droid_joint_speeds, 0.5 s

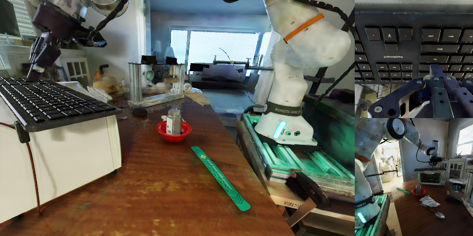R joints 15 38 11 -79 20 137 -59, 729 373 253, 19 46 -87, -92 38 0, 1. Camera 296 646 322, 19 -89 -40, -97 -24 6

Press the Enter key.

[0.00, 0.00, 0.00, -0.01, 0.00, 0.00, 0.00, 1.00]
